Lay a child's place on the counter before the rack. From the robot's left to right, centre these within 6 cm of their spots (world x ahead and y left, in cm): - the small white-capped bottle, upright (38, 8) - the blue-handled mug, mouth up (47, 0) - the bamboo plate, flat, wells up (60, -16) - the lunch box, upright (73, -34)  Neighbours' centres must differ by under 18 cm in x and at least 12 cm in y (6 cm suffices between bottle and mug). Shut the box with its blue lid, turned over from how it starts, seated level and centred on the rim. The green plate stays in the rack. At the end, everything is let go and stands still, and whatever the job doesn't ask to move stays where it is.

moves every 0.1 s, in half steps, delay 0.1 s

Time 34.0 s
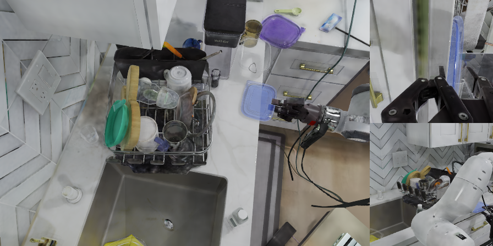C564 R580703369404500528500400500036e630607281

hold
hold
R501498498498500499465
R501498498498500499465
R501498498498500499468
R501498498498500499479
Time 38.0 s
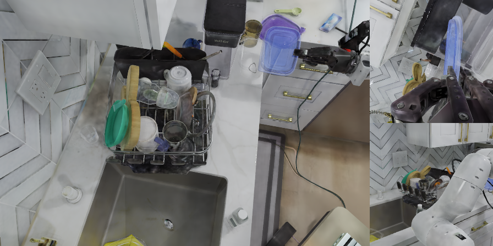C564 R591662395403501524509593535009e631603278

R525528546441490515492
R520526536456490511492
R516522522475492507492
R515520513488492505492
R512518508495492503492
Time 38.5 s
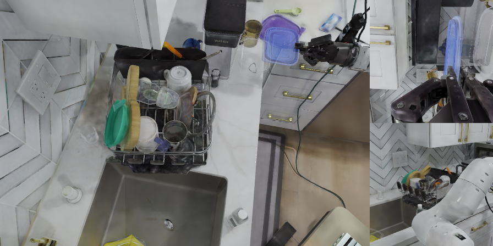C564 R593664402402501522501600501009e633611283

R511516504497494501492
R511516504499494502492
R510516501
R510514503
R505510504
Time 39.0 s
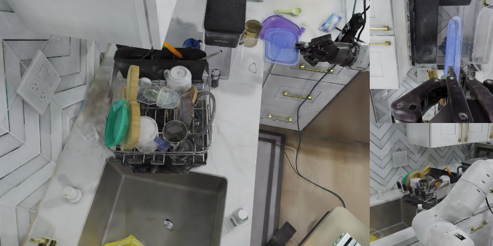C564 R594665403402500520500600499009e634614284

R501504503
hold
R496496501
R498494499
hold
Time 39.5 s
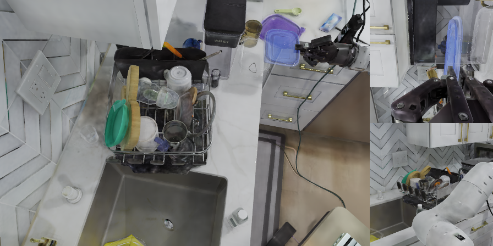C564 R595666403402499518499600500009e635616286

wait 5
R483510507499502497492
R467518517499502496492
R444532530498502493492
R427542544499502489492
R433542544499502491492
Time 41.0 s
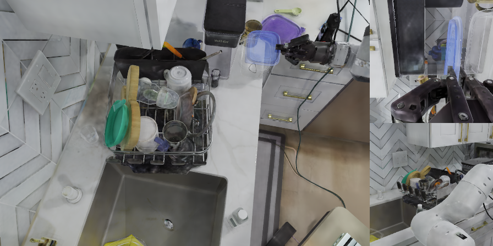C564 R581673409402505518504600498009e629621289

R485528527
R491528522
R491526520
R492526518
R492528518
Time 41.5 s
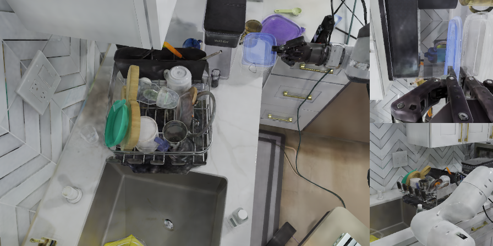C564 R579677411402505518505600498009e629624290

R493528517
R493528517
R491522516
R491516516
R491512516
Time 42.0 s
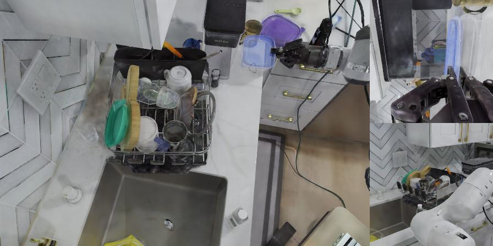C564 R579680411402505518505600497009e629626291

R493510517
R493510515
R492510512
R493508508
R496504505
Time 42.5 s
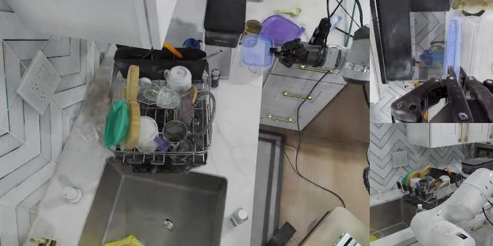C564 R578681413402506519506600498009e628628292

hold
hold
R504498499
R504498499
R503498499
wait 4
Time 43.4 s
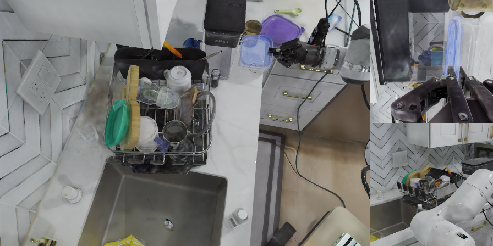C564 R578682413402506519506600499009e628628292

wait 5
R501500496500500500514
R501500496500500500507
R501500496500500500507
R499502496
R499502496
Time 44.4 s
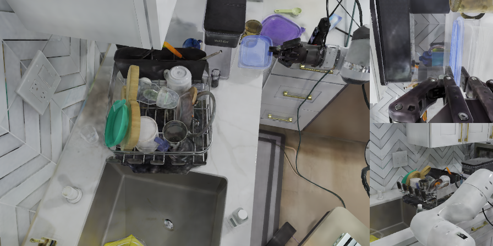C564 R578681413402506520506600499015e628628292

R499502496
R499502496
R499500496
R499500496
hold
hold
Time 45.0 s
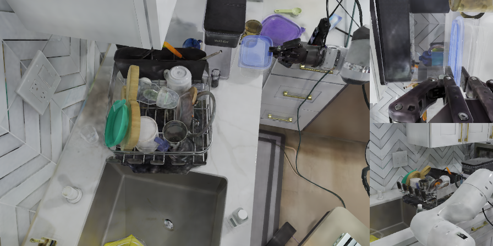C564 R578681413402506520506600499015e628628292

R512498495
R525498495
R538496491
R545494489
R550476480
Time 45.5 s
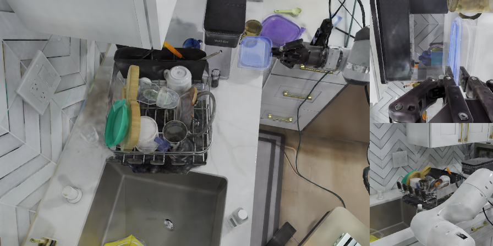C564 R581682413402506520506600498015e629627291

R550460474501498503500
R555432461501496504500
R559410452502496507500
R551416453502498507500
R543430459
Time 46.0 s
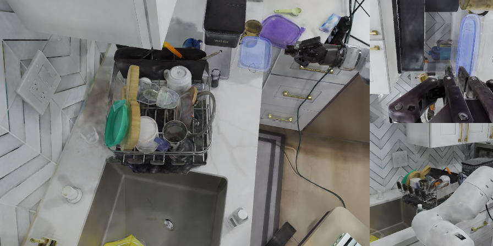C564 R592673408402502520502600500015e634622289

R520458471
R504482480
R495496488
R494502494
R495502496
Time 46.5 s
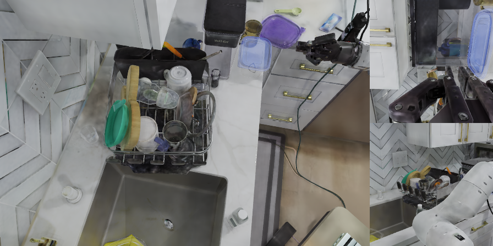C564 R597665404402500520500600500015e635615285

R494500498
R496498501
R497496501
R499496502
R501498503
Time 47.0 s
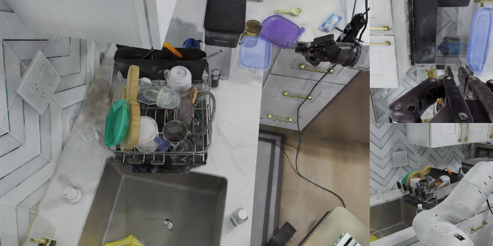C564 R596666403402501519501600500015e635615285

hold
hold
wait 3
R492494485510496495529
R485490468522494490529
R466476428545488477525
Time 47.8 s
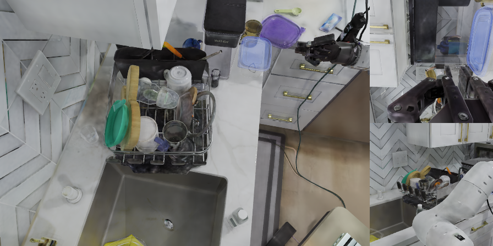C564 R596665403402501518502600503024e635614284

R452466392563484466516
R438454360579482456506
R433448342587482452500
R431448335592484450500
R430450331594484450500
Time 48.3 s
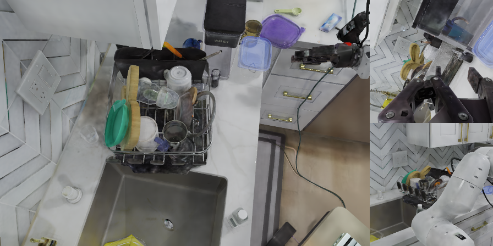C564 R586659386402517508519586548045e629598273

R426456331595478453500
R423460333594474455500
R416462343591466458500
R411464352591460460500
R402464366588454461500
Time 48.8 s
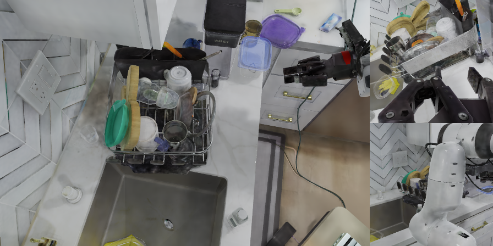C564 R570649359409540506521534591045e619578244

R398464379586448462500
R394464391583442464500
R391464400581438465500
R388466410579436464500
R386468417577436464500
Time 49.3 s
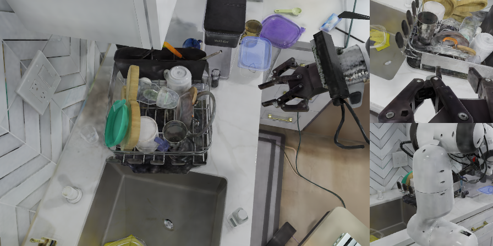C564 R549641336420560499483480596045e614572222

R379472426577436464500
R370478433578436466500
R356486450576436466500
R348494464574438465500
R339506486569444468500
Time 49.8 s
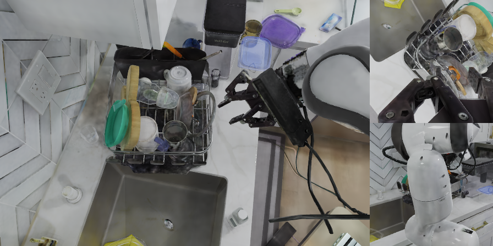C564 R523637321439579502437450559045e611572211

R331516505564448470500
R325528522559452475500
R321534533554454475500
R332534539544462480500
R343530538536468484500
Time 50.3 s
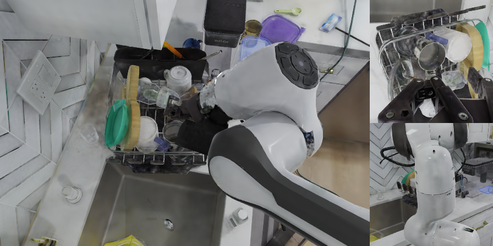C564 R494641318456587521412453509045e605573218

R373520535526478491500
R400512531516484497500
R435504525508494502500
R458496520
R474494515498504506500
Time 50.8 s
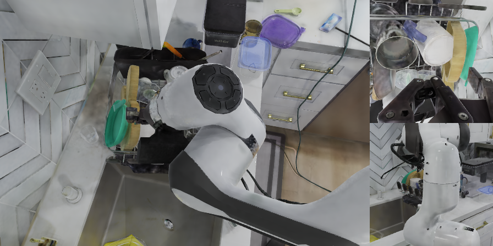C564 R477646322460587530408462488045e598576233

R480492508496504505500
R483494507496504505500
R484496505496504505500
R488500505497504503500
R491502503
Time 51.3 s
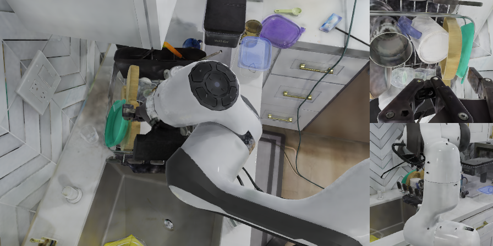C564 R475645323459586530409460488045e597577234

R495502503
hold
hold
R504498501
R504498501
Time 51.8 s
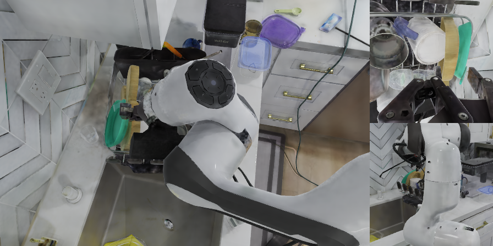C564 R473645323458586529409459489045e597577236

R504500499
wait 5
R495510503
R486522506
R479532508
R471540512
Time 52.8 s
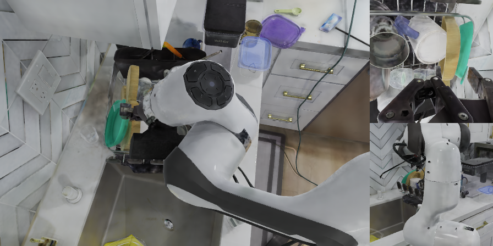C564 R473646323459586530409460489045e596578236

R470540516
R472536516
R474530517
R476528517
R476524515
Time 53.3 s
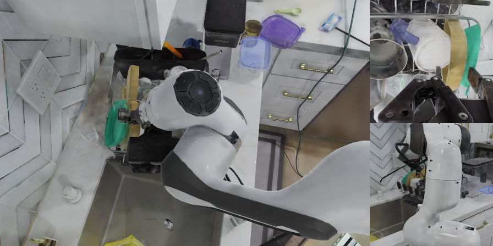C564 R471653325460587530409461489045e594580240

R476522515
R479516512
R484508510
R487502508
R487498506
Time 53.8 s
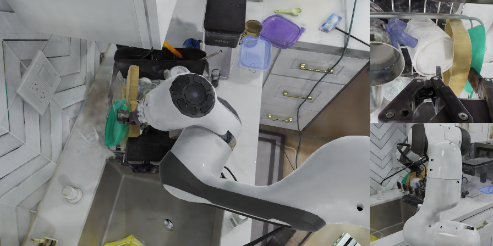C564 R469657326460587530409461489045e593581243

R487498506
R489500507
R490502505
R492502504
R495502503
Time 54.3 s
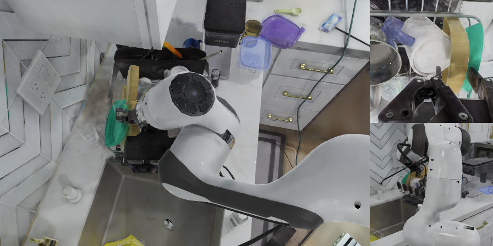C564 R468657327459586530409460489045e592581244

hold
hold
hold
hold
R503498499500500500460
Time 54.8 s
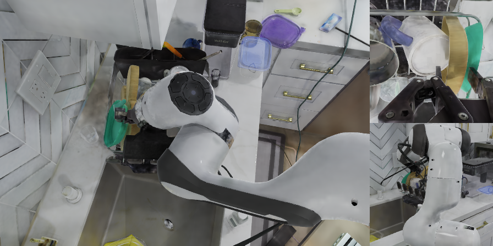C564 R467657327458586529409460489045e592582245

R503498499500500500460
R503498499500500500460
R503500499500500500470
R503500499500500500475
R503498499500500500475
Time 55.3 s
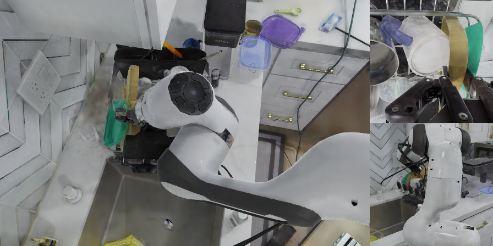C564 R467657327458586529409460489025e592582244

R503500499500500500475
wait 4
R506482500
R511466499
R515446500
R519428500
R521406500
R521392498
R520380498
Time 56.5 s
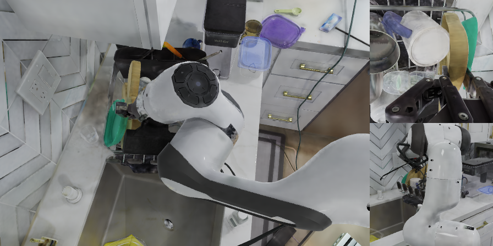C564 R469649328458585530409459491022e594580242

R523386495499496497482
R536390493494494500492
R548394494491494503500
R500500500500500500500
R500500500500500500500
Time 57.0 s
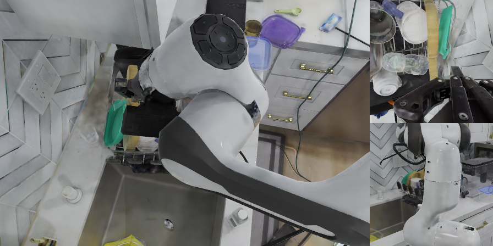C564 R473627328455584531411456492000e597577236

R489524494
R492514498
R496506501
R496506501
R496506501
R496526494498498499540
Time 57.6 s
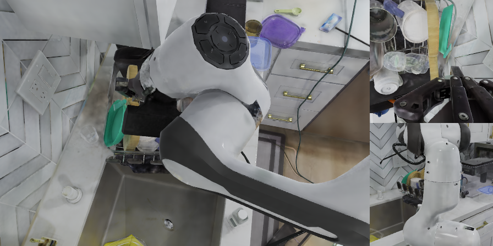C564 R473628328456584531410456491000e597577236

R495546488499498497540
R498574480499496496540
R502592473499496496531
R499594477500496494521
R497588482502496494512
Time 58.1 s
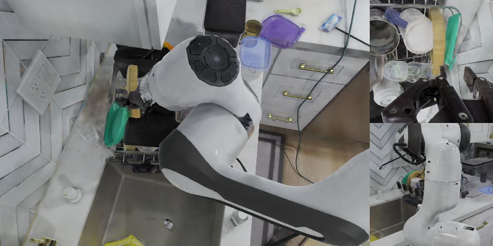C564 R472638325456585529410457491038e596578237

R489570494
R482558505
R482544511
R483536513
R486532517
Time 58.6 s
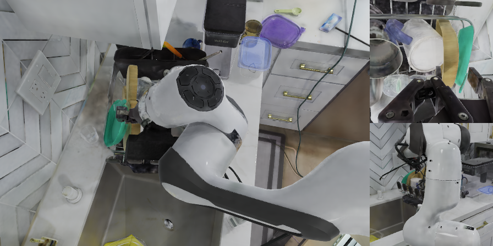C564 R469651324457586528410459489044e594579240

R486528517
R486526517
R486522517
R488514513
R490504512
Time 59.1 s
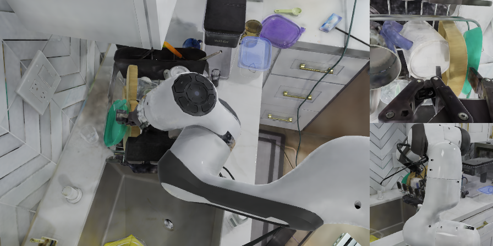C564 R468658326457586528410459489044e592581243

R493498508
R495494509
R496494507
R496496507
R496498505
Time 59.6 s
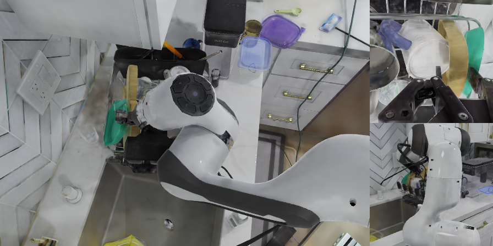C564 R467658326457586528410459489044e592582244

R497500503
hold
hold
hold
hold
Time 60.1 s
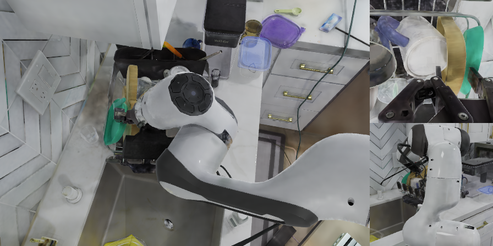C564 R467658327457586529410459489044e591582245

hold
hold
hold
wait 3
R500498500500500500460
R500498500500500500460
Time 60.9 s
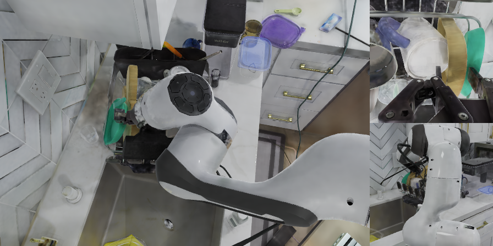C564 R467658327458586529409459489043e591582245

R502498501500500500460
R502498501500500500470
R502498501500500500475
R502498501500500500475
R502498501500500500475
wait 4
R506482502
R510466501
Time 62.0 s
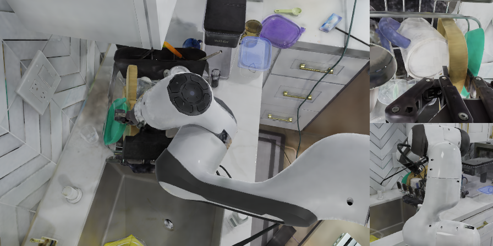C564 R467658327458586529409459489025e591582245

R514446502
R516430501
R519408500
R520394498
R520382496
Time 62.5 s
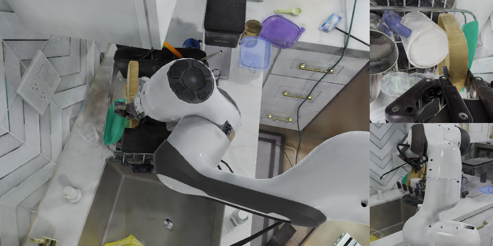C564 R469650328459587528409460491025e592581243

R518376495
R530374493500496506490
R542372494497496510490
R562396488489496520490
R581422484483494528490
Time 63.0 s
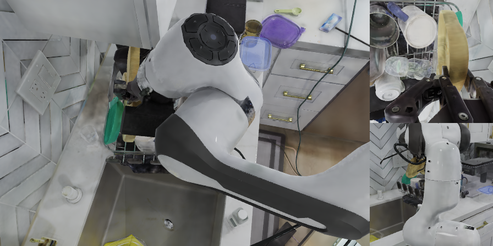C564 R473630327457586527410457493025e596578237

R597448479478496535490
R610468476477498539490
R625476471476502543490
R635476465473504546490
R651474466468514542490
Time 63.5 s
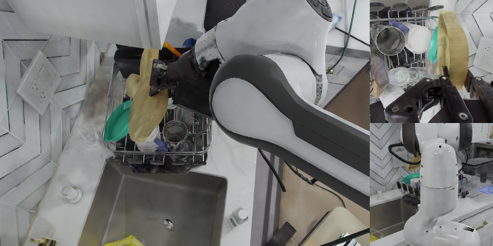C564 R488620325437577509423436503025e604574225

R662474468463522538490
R667476476458538526490
R668480480455548515490
R662484485453558504490
R655484487448562498490
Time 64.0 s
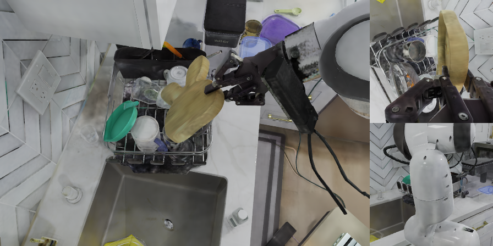C564 R518617323425566502438430535025e613572211

R641490493447564496490
R632498500445564495490
R610510510444564497490
R591518518444564499490
R572528525444564499490
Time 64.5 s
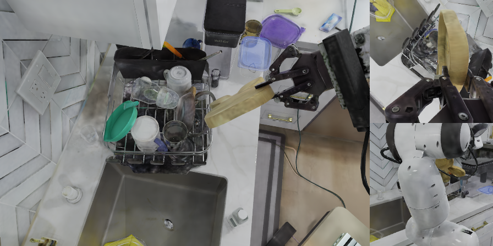C564 R543615323428570505459451577025e616573202

R559534532443564501490
R552534535442566503490
R548536541442566503490
R545536544442564503490
R545536544442564503490
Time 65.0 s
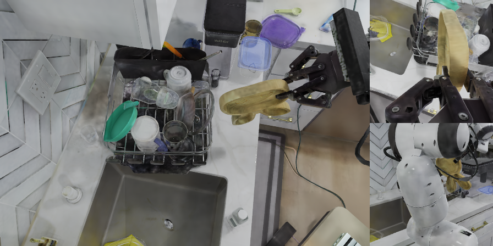C564 R554621328431572507495485599025e615573204

R544534546442564503490
R544530548442564503490
R541532549439562506490
R540534553439560508490
R538546558437556513490
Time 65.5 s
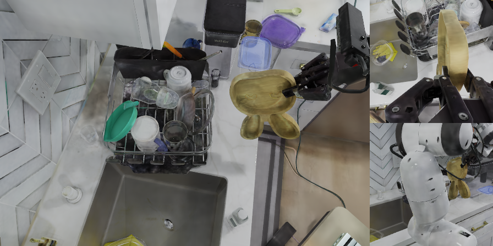C564 R562629335432573507533523592025e614572211

R536556564437554520490
R532568569436550530490
R529576572435546538490
R528582576436544543490
R527586580435542544490
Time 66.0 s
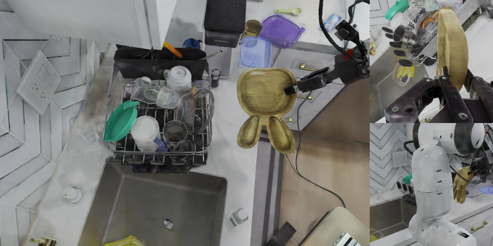C564 R569643343425566500552560560025e615573226

R526588582435540546490
R524588583437540547490
R522598583442534551490
R521608580447530554490
R514624574458518560490
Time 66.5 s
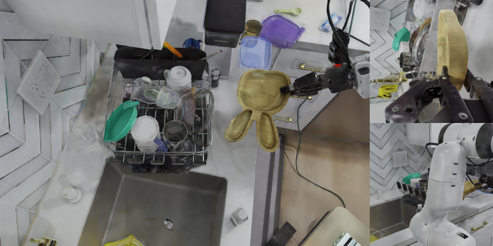C564 R573663355409542498541589519025e620581250

R511636571469510564490
R507630563481504559490
R506620559491502554490
R504588547498502539490
R502556539504502528490
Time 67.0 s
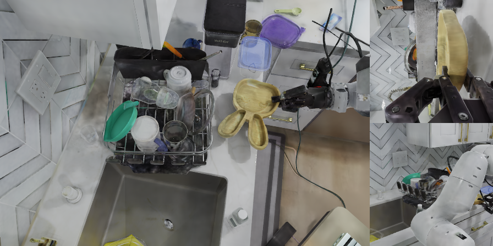C564 R575689362401510497511599498025e627600276

R503532530505502518490
R503520524506504513490
R502516520505504510490
R501518515504504508490
R503510511504504508490
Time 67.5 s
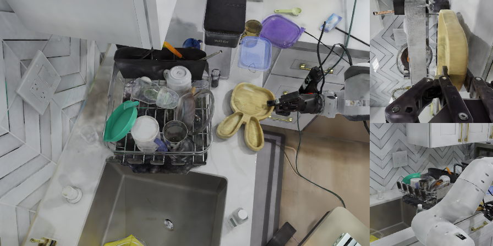C564 R575699365400504496504600498025e630612284

R503504509504504508490
R503500509504506508490
R503498509504506506490
R503498509504506506490
R503498509504506506490
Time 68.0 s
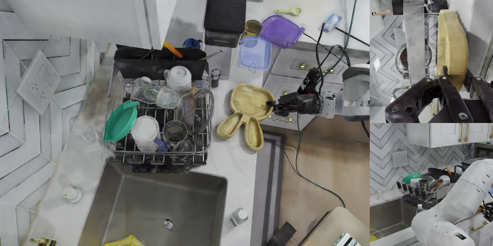C564 R574700366400502496502600498025e630614285

R504498508503506505490
R504500506
hold
hold
hold
